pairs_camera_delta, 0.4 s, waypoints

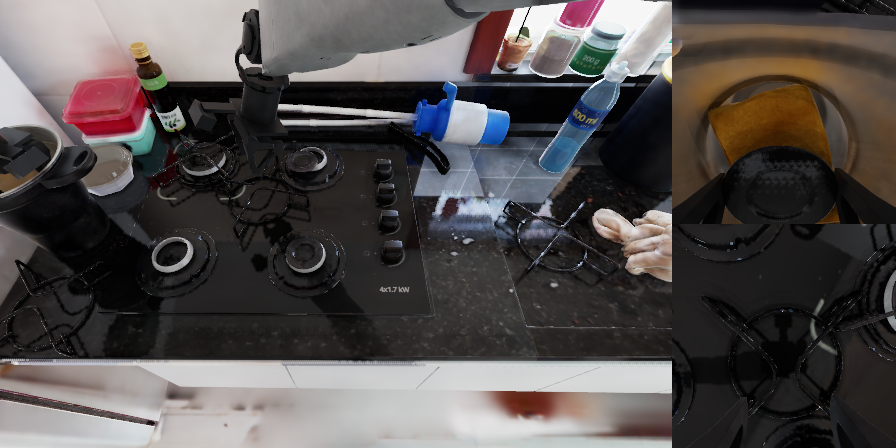R -156 -120 610, -31 68 67, -47 -72 51, 51. L -507 -52 558, 9 63 77, -37 74 -56, 65. Base. Head 0 54. Camera 543, 0 -59 -81

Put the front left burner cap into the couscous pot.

R: rotation rx=-0.1 ry=+0.1 rz=+0.3 grip=+1 | L: position x=-1 y=-2 z=-1 rotation rx=+0.8 ry=-0.2 rz=+0.0 grip=-41 | base forward=+0 left=+0 turn_left=+0.0
